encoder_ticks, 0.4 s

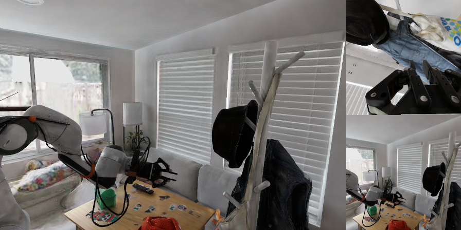R joints -19 -12 24 -137 -97 112 18, 557 -161 266, 44 -89 -7, -35 -10 -93, 23. Camera -58 -730 650, 72 68 -14, 69 -72 3
1837,1907,2318,486,948,3327,2253,23

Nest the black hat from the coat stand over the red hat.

1801,2012,2300,556,811,3246,2318,18
